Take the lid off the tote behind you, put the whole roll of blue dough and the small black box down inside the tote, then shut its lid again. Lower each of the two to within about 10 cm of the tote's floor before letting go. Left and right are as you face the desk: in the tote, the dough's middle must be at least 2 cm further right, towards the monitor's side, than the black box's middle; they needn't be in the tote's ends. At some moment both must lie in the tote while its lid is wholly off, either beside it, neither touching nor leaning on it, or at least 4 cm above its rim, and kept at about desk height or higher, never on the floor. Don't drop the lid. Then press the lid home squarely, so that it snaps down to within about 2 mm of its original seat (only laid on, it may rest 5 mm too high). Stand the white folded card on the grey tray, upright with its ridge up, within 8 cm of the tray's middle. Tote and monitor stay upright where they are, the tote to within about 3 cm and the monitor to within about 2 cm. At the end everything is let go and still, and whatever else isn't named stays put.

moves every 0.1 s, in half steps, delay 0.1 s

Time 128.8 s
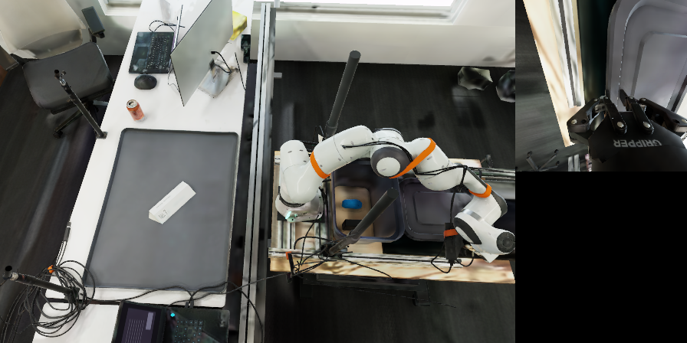C564 R707844344506595532504468595029e610738387

R496338507504498509490
R495324504502496508490
R493316503502496508490
R488360500502498508490
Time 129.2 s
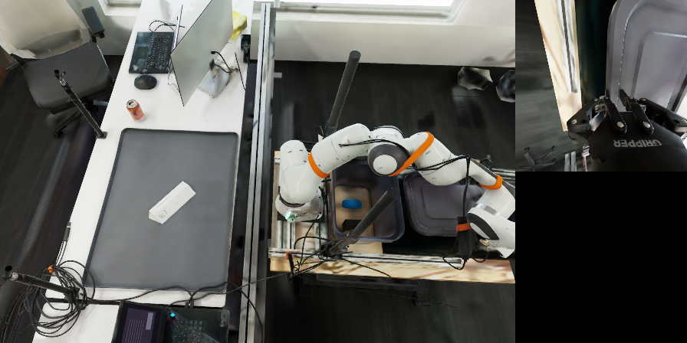C564 R710824345504595532500468595029e607734385

R488362497502498508490
R487360494501498510490
R488342493499498509490
R486370492499500509490
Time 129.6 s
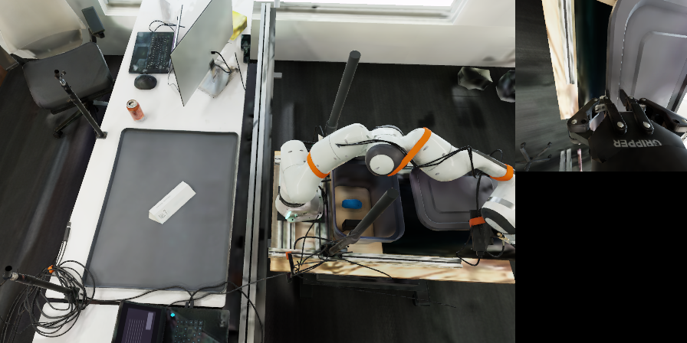C564 R711807346503594534497466594029e605731383

R483406490498502508490
R478444489499504509490
R477466488498504511490
R477472491498504511490
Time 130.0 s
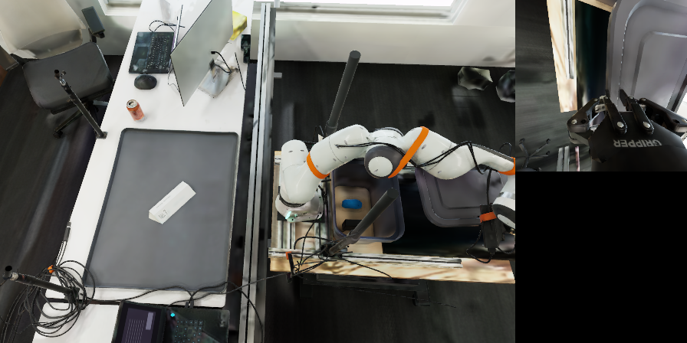C564 R712799346503594534496466594029e605731381

R478472489498504511490
R486474492499504506490
R491480495
R496488500
